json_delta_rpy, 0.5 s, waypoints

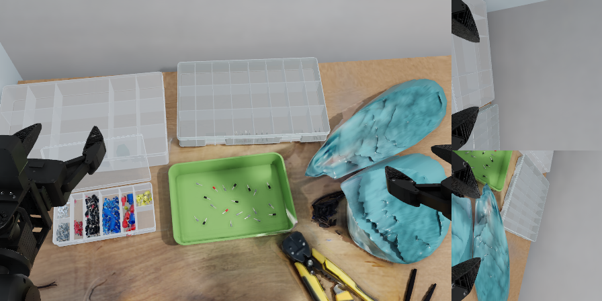R 481 -331 221, 78 25 -58, 32 -95 3, 86. L 595 231 223, 95 -15 -28, -15 -99 2, 92. Camera 139 -1 874, 50 -4 -86, -8 -100 0

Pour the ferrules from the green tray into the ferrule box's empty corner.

{"right": {"position": {"x": -22.1, "y": 73.2, "z": -46.1}, "rotation": {"roll": -6.9, "pitch": -0.2, "yaw": 23.9}, "grip": 0.48}}
